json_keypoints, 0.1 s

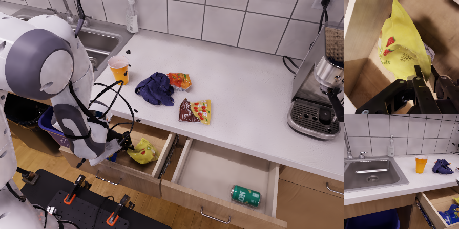R 405 -28 99, 34 -44 -83, -53 64 -55, 15. Camera 3 -385 942, 59 24 -77, 38 -92 0
{"arm": {"points": [364.0, 24.8, 199.2, 414.3, -39.0, 109.1, 395.5, -16.4, 89.5]}}

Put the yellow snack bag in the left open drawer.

{"arm": {"points": [360.2, 24.8, 199.6, 410.1, -39.1, 109.5, 391.6, -17.0, 90.2]}}
